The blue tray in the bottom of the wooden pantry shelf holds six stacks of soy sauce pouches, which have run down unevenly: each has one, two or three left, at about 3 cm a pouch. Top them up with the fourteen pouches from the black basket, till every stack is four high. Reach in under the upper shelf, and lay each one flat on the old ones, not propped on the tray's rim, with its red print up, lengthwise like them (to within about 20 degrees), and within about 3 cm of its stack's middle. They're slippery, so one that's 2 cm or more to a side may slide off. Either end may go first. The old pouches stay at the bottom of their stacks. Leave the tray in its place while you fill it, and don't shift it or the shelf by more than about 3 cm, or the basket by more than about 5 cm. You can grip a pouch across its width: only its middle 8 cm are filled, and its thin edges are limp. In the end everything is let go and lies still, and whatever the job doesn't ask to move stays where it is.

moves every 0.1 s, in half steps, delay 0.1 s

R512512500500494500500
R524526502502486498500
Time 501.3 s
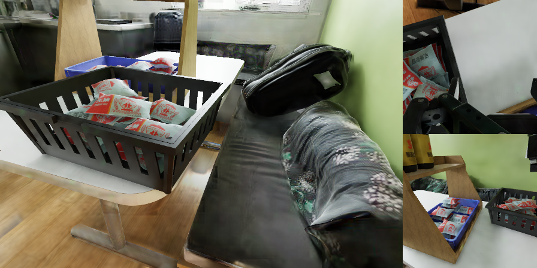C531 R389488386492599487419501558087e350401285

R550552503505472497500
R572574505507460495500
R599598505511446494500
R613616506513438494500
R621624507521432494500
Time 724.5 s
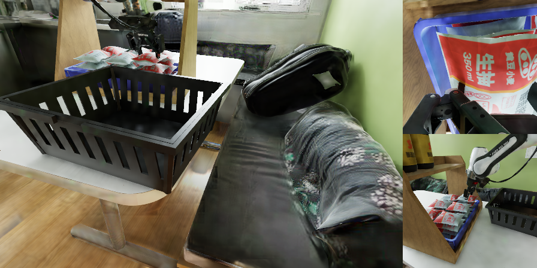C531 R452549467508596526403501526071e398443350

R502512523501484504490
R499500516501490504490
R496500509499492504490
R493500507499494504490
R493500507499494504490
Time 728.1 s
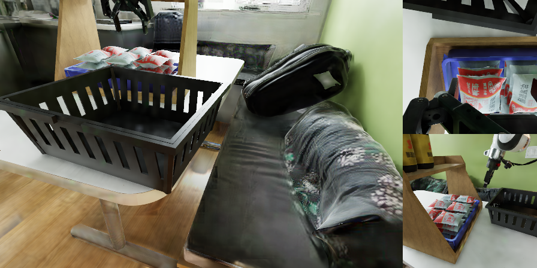C531 R446520433503597526402498519087e386413322

R497504481
R499502484
R497500483
R496498487
R497496491
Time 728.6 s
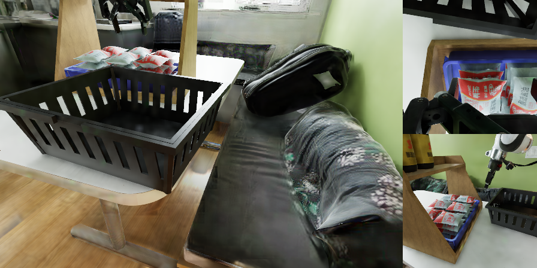C531 R446521431505596527402499519087e385412321

R498498498
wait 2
R501502504
R501502504
R501502504
R501502504
R501502504
R501502504
R501502504
R503502505
R503502505
R503502505
R503502505
R503500505
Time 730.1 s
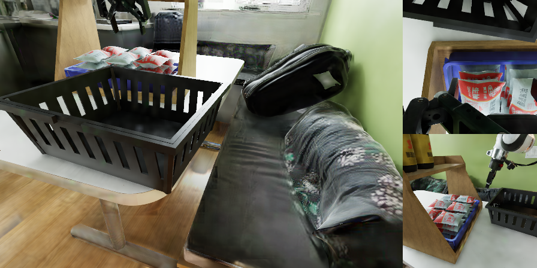C531 R446520430505596527402500520087e384411320

hold
hold
hold
hold
hold
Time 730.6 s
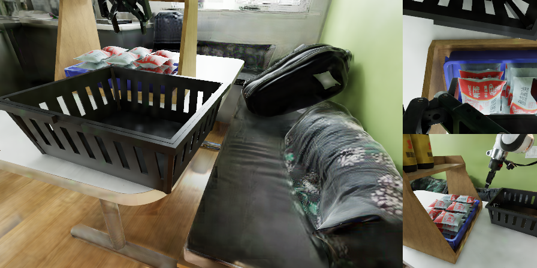C531 R446520431505596527402500520087e385411321

done
